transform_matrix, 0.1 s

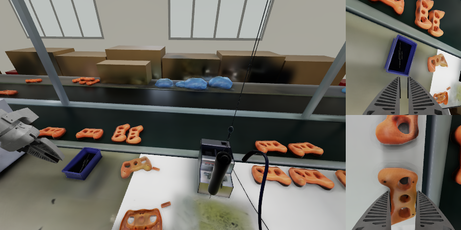R 231 -761 32, 5 -17 -98, 99 -12 7, 66. L 256 477 139, 10 -41 -91, 12 -90 42, 19. Base. Camera -116 27 579, 84 -1 -54, -1 -100 0
right matrix: 0.130 0.991 0.045 0.231 0.978 -0.120 -0.168 -0.761 -0.161 0.066 -0.985 0.032; gripper: 0.066
left matrix: 0.987 0.121 0.104 0.256 0.154 -0.900 -0.407 0.477 0.045 0.418 -0.907 0.139; gripper: 0.019
base: 0.000 0.000 0.000

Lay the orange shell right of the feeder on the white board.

right matrix: 0.128 0.991 0.044 0.230 0.978 -0.119 -0.172 -0.763 -0.165 0.065 -0.984 0.029; gripper: 0.052
left matrix: 0.987 0.121 0.104 0.256 0.154 -0.900 -0.407 0.477 0.045 0.418 -0.908 0.139; gripper: 0.021
